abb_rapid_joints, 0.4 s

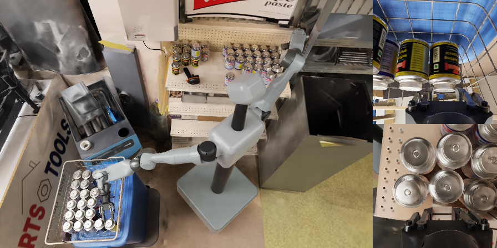R joints -62 -61 -36 79 70 26 -72, 169 -697 77, 0 0 -100, 82 -58 0, 39. L joints 167 39 -29 -19 -39 20 80, 153 872 -177, -79 46 -41, -54 -83 12, 45. Camera -381 694 1503, 39 -33 -86, -65 -76 0
T_ROB_R: MoveAbsJ [-61.6,-61.3,-35.5,79.5,69.9,26.0,-72.1], vmax, fine, tool0;
T_ROB_R: g_MoveTo 38.7;
T_ROB_L: MoveAbsJ [166.6,38.8,-29.2,-19.2,-39.4,20.0,80.0], vmax, fine, tool0;
T_ROB_L: g_MoveTo 44.8;

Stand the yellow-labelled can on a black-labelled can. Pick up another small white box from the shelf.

T_ROB_R: MoveAbsJ [-60.4,-63.6,-35.4,77.5,72.0,26.3,-76.6], vmax, fine, tool0;
T_ROB_R: g_MoveTo 0.0;
T_ROB_L: MoveAbsJ [155.4,38.3,-23.6,-27.4,-36.2,20.8,79.1], vmax, fine, tool0;
T_ROB_L: g_MoveTo 0.0;
